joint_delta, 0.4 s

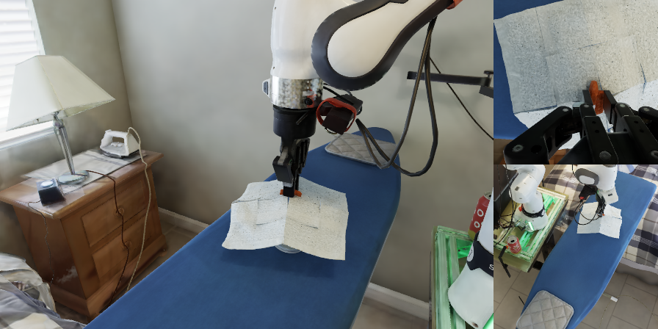R joints 2 -23 8 -155 2 132 8, 377 66 119, 1 -1 -100, -2 100 -1, 19. Camera 192 590 429, 43 -80 -43, -88 -47 -1

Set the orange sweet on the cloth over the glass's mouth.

R504512501503502505510481
